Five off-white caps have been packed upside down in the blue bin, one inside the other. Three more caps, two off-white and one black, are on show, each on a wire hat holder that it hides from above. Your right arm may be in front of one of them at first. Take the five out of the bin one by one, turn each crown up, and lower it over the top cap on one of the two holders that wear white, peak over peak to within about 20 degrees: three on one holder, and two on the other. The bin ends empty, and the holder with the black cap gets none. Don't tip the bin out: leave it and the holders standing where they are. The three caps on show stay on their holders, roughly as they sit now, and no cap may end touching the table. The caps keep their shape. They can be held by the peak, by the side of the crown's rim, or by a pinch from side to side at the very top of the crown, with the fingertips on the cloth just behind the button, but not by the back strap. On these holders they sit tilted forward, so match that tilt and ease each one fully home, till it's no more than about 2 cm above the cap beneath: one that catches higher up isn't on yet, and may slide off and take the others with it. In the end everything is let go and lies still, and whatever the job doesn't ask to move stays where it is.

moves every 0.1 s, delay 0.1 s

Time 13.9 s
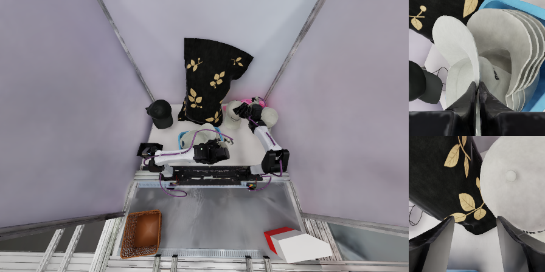C561 R557674405471528591579561507051 L506665336522547586550570449003

R498490488495499514500 L477461486507508490498
R499489486495499514500 L479463485508508490498
R499484480495500516500 L480460486510510487498
R498480474494499519500 L485459488512510485498
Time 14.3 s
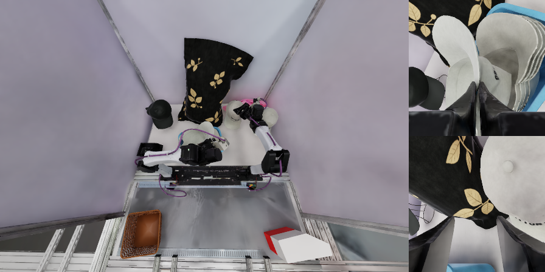C561 R557675403468531589572569502051 L501653331534542585552566447003

R498478467493499521500 L492462488513512484498
R498479464492499522500 L497460489514513481498
R497482461490499523500 L502460491513513479498
R496484459489498523500 L506461492513514478498
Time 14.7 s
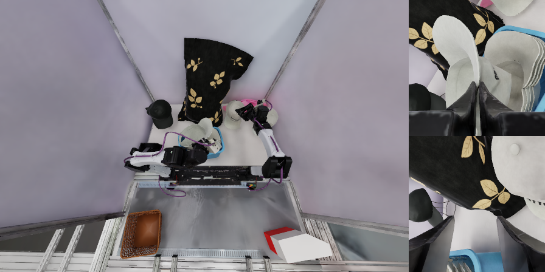C561 R558669396463529588559581498051 L498642328550527582555563446003

R496484457489498523500 L510463493513515477498
R496484455488498523500 L514466492513517477498
R495483454488498523500 L517467492512518476498
R495483454488498524500 L519467493512519475498
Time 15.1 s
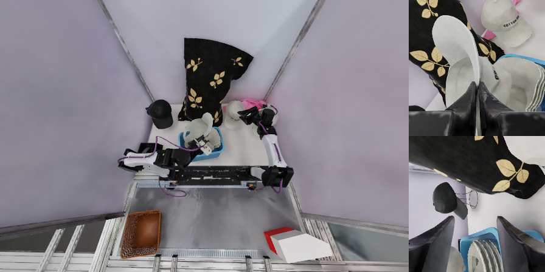C561 R558663384458528586541591490051 L498634327562507578560559447003

R495484454488498524500 L519469495512520475498
R494485454487498524500 L518472496513521474498
R494485454486498524500 L517474495514522474498
R493485455486497524500 L516475493514523473498
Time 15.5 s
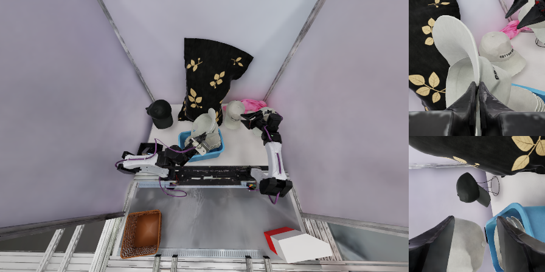C561 R557656371453526584522596483051 L501629329571487569564553444003

R493487456486497524500 L515476492515524473498
R492488458486497524500 L513477491515525472498
R490489461486497524500 L509480490515526471498
R490490465486497523500 L506482487515526471498
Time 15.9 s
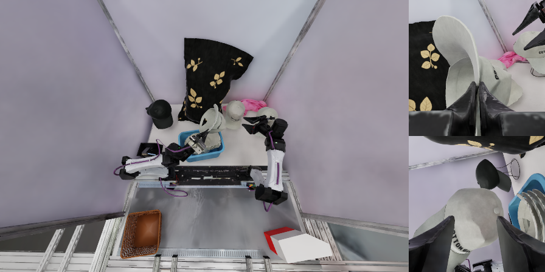C561 R557650359448523582502597474051 L504628332575467557565548441003

R491494474488497519500 L503482483512523476498
R491496480488497518500 L501484482512523476498
R491497484489497518500 L499489483512522478498
R492497486490498517500 L497495486511520480498
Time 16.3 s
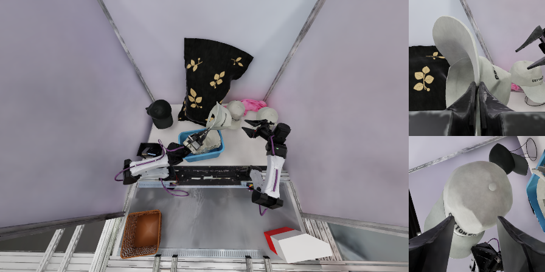C561 R554646352444520580486593467051 L505626334574448542565542437003

R492498491492499513500 L496498485509518483498
R492498497494499510500 L494494482508517485498
R491499502495499508500 L492494482508515486498
R491500505496499506500 L492497485507513487498
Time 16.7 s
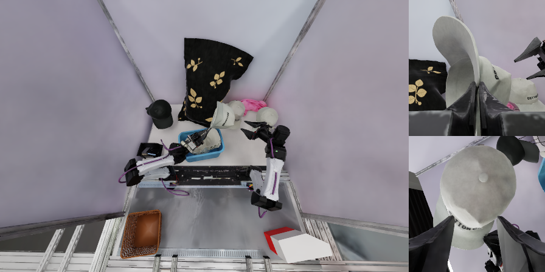C561 R552645349441519578476589461051 L505627334571437531563538433003

R492499507498501505500 L493502487506512489498
R495498507499502503500 L494504488505511491498
R498498506500502502500 L494501487504509493498
R501498505 L495499486503508495498
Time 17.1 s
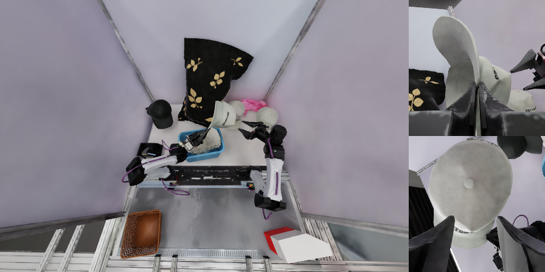C561 R549645349438519576473587458051 L504628334568431525562536431003

R502498504 L497500487502507497498
R501499502 L498503489501506498498
R501499502 L499505491501505499498
R501500502 L499504493501504499498
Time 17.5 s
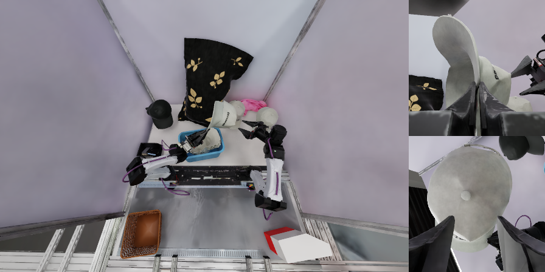C561 R549644350439518577473587458051 L503627332566428521561536429003

L499502495
L499501497
hold
hold
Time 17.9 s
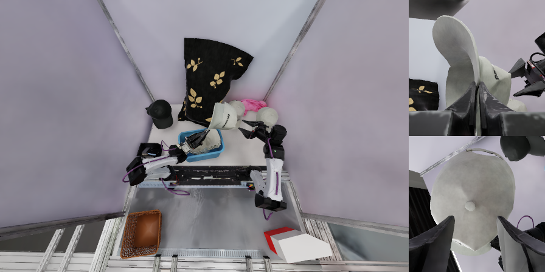C561 R549644350440518578472587459051 L502627330566427518559536428003

hold
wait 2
R493498503499497500500
R489496505498494501500
R488495505498494501500
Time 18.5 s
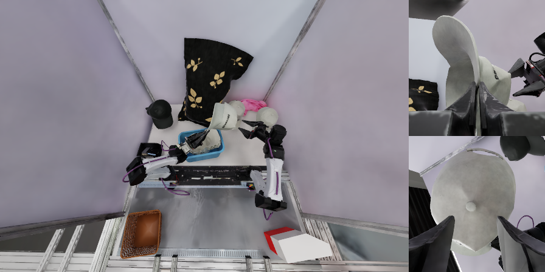C561 R548645350438518577473586458051 L502627330566427518559536427003

R491493507498495501500
R492489504500496500500
R492487503502496500500
R492487502502496500500
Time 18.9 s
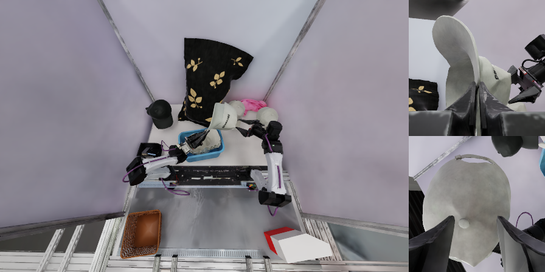C561 R546648354434523572474582450051 L502627330566427518559536427003

R493489503501496500500
R493489504501497500500
R494489502501497500500
R496488500
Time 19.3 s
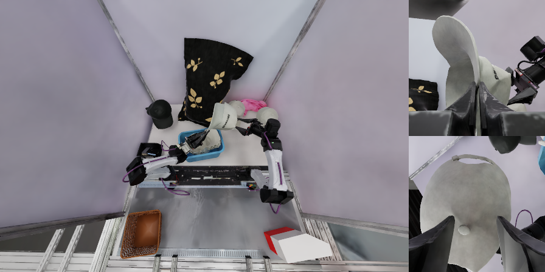C561 R544648356432524569476581447051 L502627330566427518559536427003

R498487498503499500500
R499487497503499500500
R499487497503499500500
R499487497503499500500
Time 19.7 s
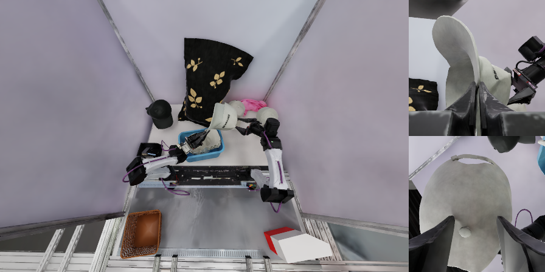C561 R543648356431525568476581446051 L503628331567428518558536427003

R499489497
R499493497502499500460
R499498497500499500460 L502501501
R499501498499499500461
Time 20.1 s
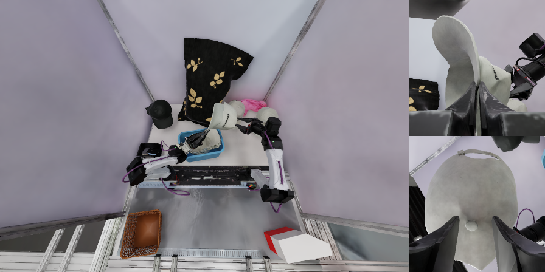C561 R543645356431523569476582449029 L502627331566427518559536428003

R499501499500499500483
R499501499500499500483
R499501499500499500483
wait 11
L501500500500500500530
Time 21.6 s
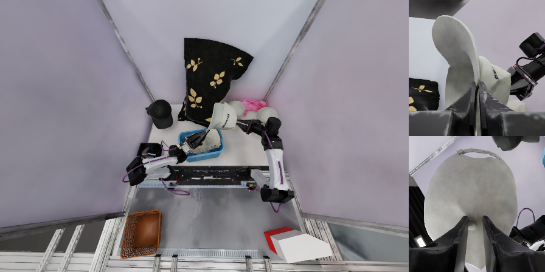C561 R543645356431523569476582448018 L502627331566427518559536428003

L501500500500500500530
L500500500500500500525
R502501502 L499498500
R502501503499503500490 L498497499
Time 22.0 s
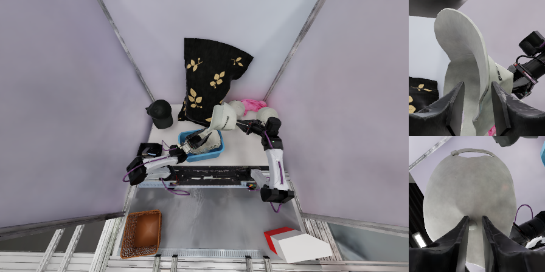C561 R542645355429522567477583448016 L503628331567428519559536427031

R502502503499503500490 L498498499
R502502503499503500490 L498497499
R509495506500503497490 L494504500498498502500
R515489508501502494490 L490511499496497505500
R521481512504501486490 L489516500494493509500
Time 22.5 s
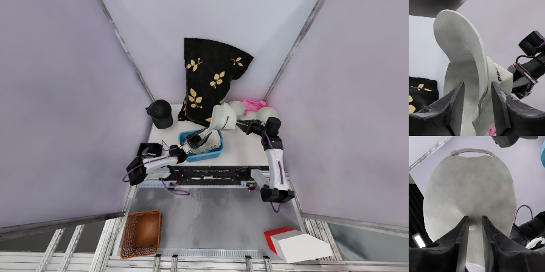C561 R543645355430524567478582448016 L502628331567428519559536427031

R523475512508498480490 L491523502492489514500
R519478510509495476490 L499531505489486519500
R517486508508494474490 L506539507487485523500
R516493508507494473490 L510543510486484525500
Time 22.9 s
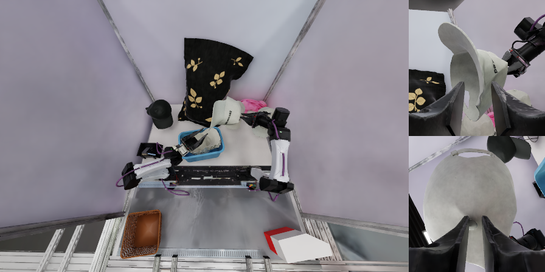C561 R550637362436530570492589454016 L498628328570433526562537430031

R517497510507495472490 L510541511487483525500
R518499512507497471490 L509535509488482524489
R518500513507498471490 L505529507490482522489
R518501514507498471490 L503527505491482521491
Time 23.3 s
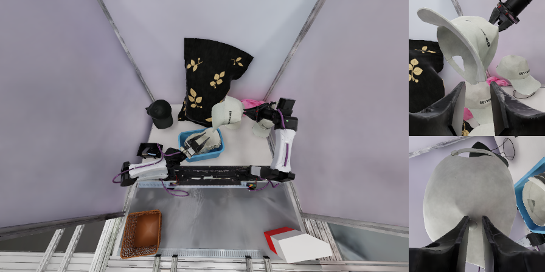C561 R555634367441540570517591462016 L502638328578454542561542432025

R517501515507498471490 L502527505492481521500
R515503516507498471490 L503527504492481520500
R513503516507498471490 L505527503492481521500
R513504517507499471490 L505528503492481521500
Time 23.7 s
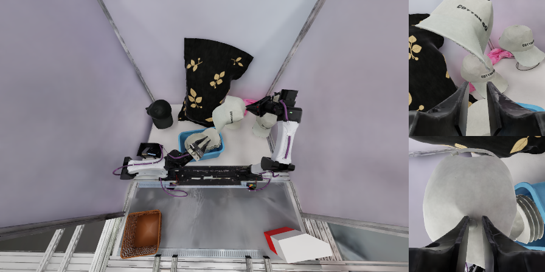C561 R560633373451549573541586470016 L504644327579473555561547437021

R514503518507499470490 L504527501493482520500
R514504518508499470490 L504526500493482519500
R513505519508499470490 L505526499493483519500
R513507518507500470490 L506526498492483519500
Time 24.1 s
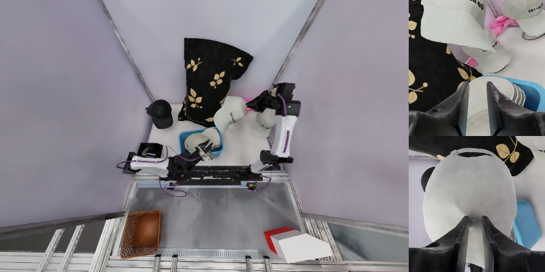C561 R562634379463554575563574478016 L508652326573492568559556442021

R513505519508500470490 L506526498492483518500
R513504520509500470490 L506527497491483517500
R513505521509500470490 L505528496492483517500
R512504522510500470490 L505529496492483517500
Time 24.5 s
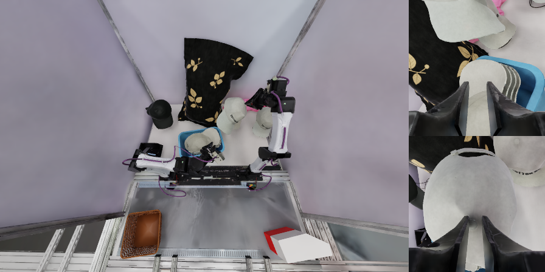C561 R564637384474558577581556485016 L512658325563510577556563447021

R511501524512500470490 L504529496492483517500
R511500527513500470490 L502529498493483518500
R510502528513500470490 L500529499493483518500
R510501528514500470490 L497529502494483518500
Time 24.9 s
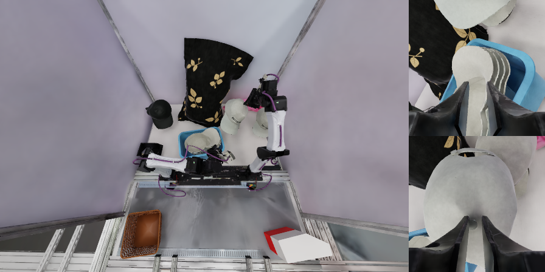C561 R564641390486560579594533491016 L518665324548526584552569449021

R509499527515500470490 L494529505494483518500
R511495524515501477490 L489525510497486514500
R513488519515502485490 L486519512499489510500
R515483516514503491490 L484512514500492505500
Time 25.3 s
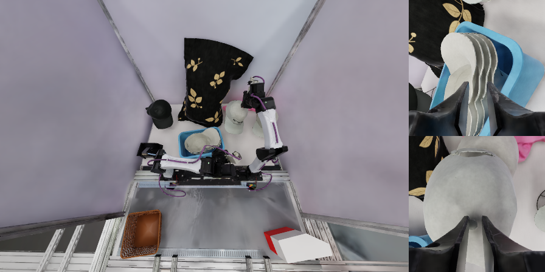C561 R564650397497560580600509497016 L520673324534538586546573450021

R513481513513503495490 L490507512501494502500
R512482511511503497490 L494506510501496501500
R511484509510503497490 L495508509501497501500
R510486508509503498490 L496509508501497501500
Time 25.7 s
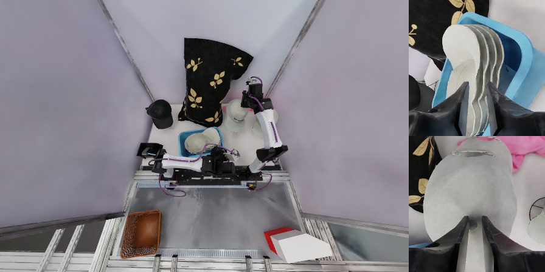C561 R565650400499556583600504498016 L518674326529539587546574451021

R511488507508503498490 L496510508501497502500
R511487506508503498490 L497510507
R511484504508503498490 L497509506
R510482503508503498490 L498509505
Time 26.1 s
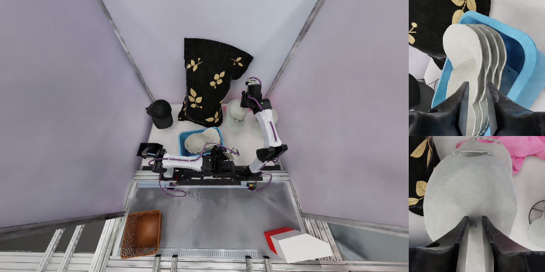C561 R565652402499555583600503499016 L517675328528539588547574452021

R510481501508503499490 L497509504
R510482501507504499490 L497509503
R510482500507504499490 L497509503
R510483500507504499490 L497508503
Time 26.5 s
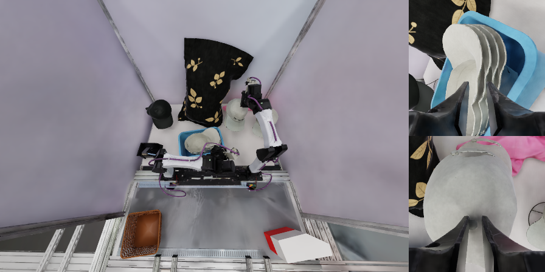C561 R565652403500554584600503499016 L517675328528539588547574452021

R509483500506503499490 L498507503
R507486499505502500490 L499504502
R504493500 L500502501
R501498501
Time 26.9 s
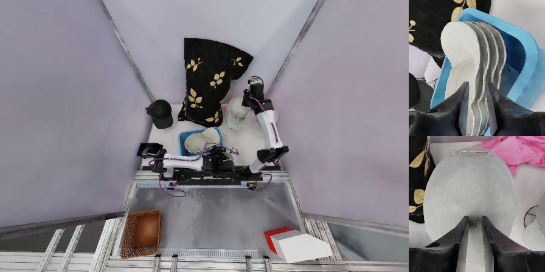C561 R568648403502550587600502496016 L517677329526540588546575452021

R499501501
R498503501
R498503501
R498503501
R499503501
R499503501
R499503501
R499503501
R499503501
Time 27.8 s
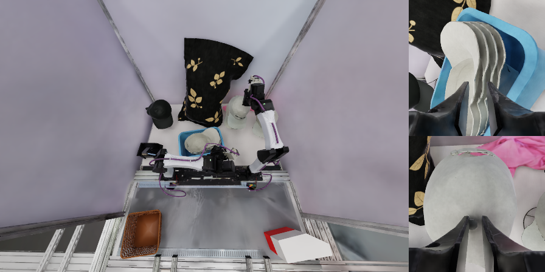C561 R568647403503549587600502496016 L517677329526540588546575453021

R499502501
R499502501
R499502501
R499502501
R499502500
R499502501
R499508503499503501490 L500504504499500503500
R499514505499506502490 L501508507497499505500
R500518507499510503490 L501511510496499508500
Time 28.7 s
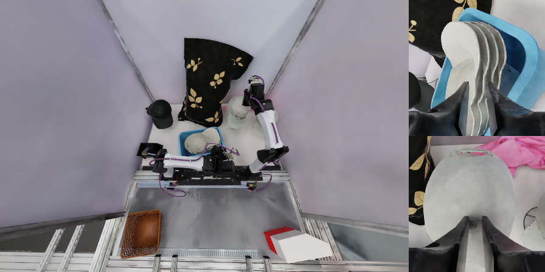C561 R568648403503549587600502496016 L517678329525539588546576453021

R503522509500513504490 L501512512495499509500
R502526516501511504490 L502506507495500506500
R501531523502508503490 L503499502495501502500
R501528523503506502490 L503495498495502499500
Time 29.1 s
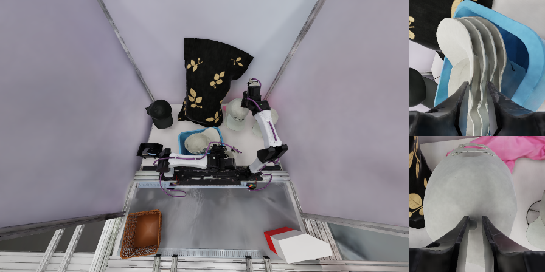C561 R568655405508552585599504488016 L516682333519542589540579454021

R501526525504504502490 L503494498496502498500
R502522524504504502490 L503495498496502498500
R502518522505504502490 L503495498496502498500
R502514519504503502490 L503495498497501498500
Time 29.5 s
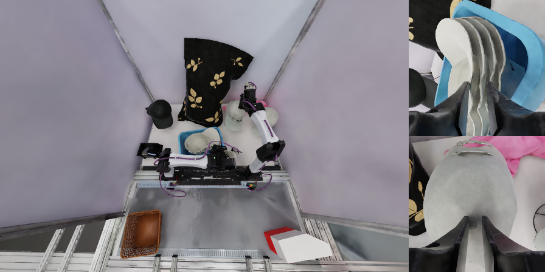C561 R567665411509553585599504487016 L516682333519543588539579453021

R503513515503503502490 L502495499
R503511513503503501490 L500497500
R502511511502502501490
R502511509502502501490
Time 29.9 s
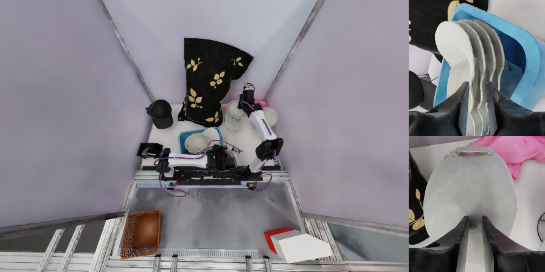C561 R567669415509551586599505486016 L517681332521545587540577450021

R503511508
R502511508
R502509507
R501508505
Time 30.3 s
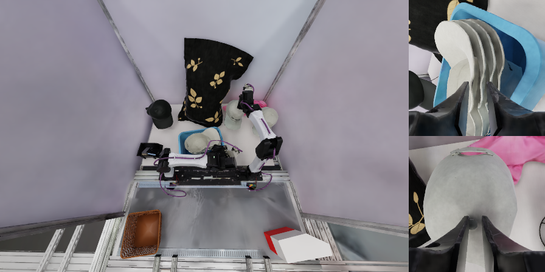C561 R568671417510550586599505486016 L517681332520545587539577450021

R501508503
R501507502
R500505502
R500504501
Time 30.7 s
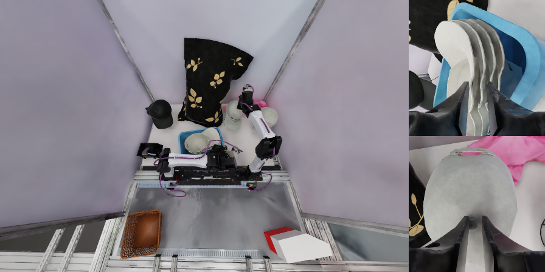C561 R568673418510550586599505485016 L517681332520545587539577450021

R500503501
R500503501
R500503501
R500503500
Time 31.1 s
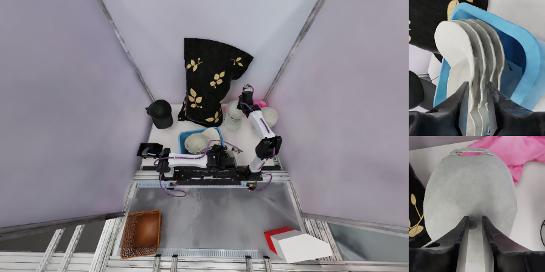C561 R568673418510550586599505485016 L517681332520545587539577450021

hold
hold
R500502498
R500502498
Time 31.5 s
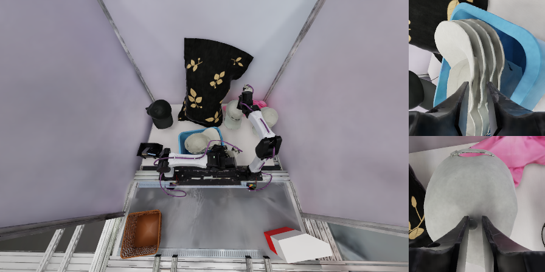C561 R568673419510549587599506485016 L517681332520545587539577450021

R500502497
R500502497
R500502497
R501502498
R501502498
R501502498
R500502498
R500502498
R500502498
R501502498
R501502498
R500502498
R500502498
R500502498
R501502498
R501502498
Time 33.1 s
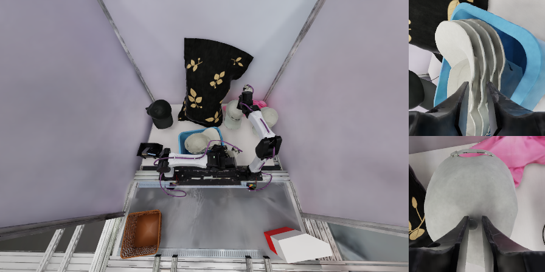C561 R568673419510549587599506485016 L517681333520545587540577451021

R500502498
R500502498
R500503498 L499498503
R501505499 L497496505500499498500
R501505499 L496496508500498499500
R500505499 L495497510500497499500
R500505499 L495500510500497501500
R500505499 L496502509500497502500
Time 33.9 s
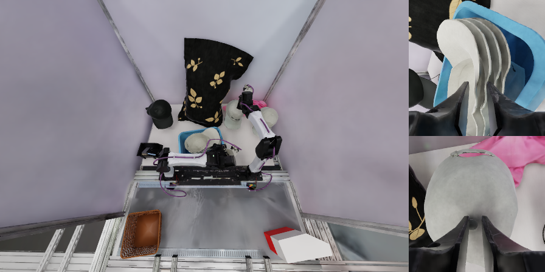C561 R568673419510549587599507484016 L516681335519545587542577452021

R500504499 L496504508500498502500
R500505499 L497504505
R500504499499500500535 L499506504499499503500
R500504499499500500535 L500505504499499503500
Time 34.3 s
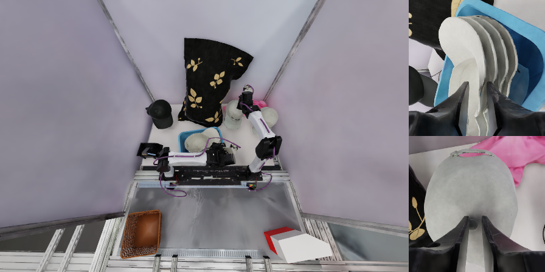C561 R568673419510549587599507484017 L515682337516545588542577453021

R500504500499500499532 L501505503499499503495
R498501504 L502506502499500503495
R498500505 L503505501499500503492
R499500505 L503504500499500502495
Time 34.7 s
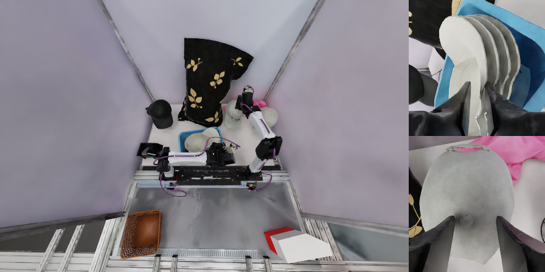C561 R569674417511550586598506483050 L514682337515545588543577453016

R499500505 L503504500499500502485
R499500504 L503504500499500502488
R499500504 L503504500500501503495
R499500504 L503504500
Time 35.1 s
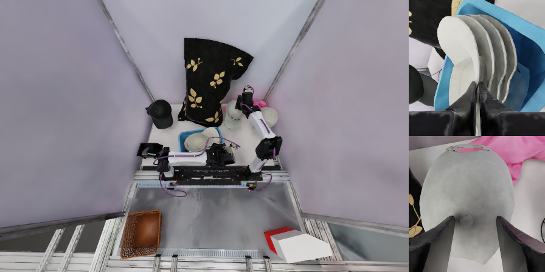C561 R569674417511550586598506483050 L514682337515545588543577453003

R499500504 L503504500
R499500504 L503503500
R499500504 L502503500
R500500503 L502502500
R500500503
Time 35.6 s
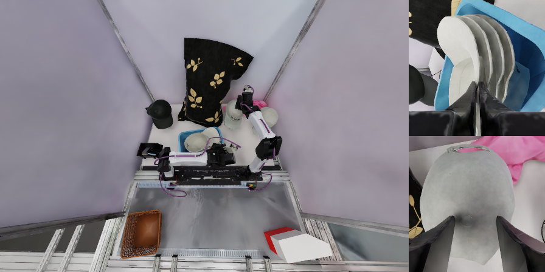C561 R569674418511550586598506484050 L515682338515545588542578453003

hold
hold
hold
hold
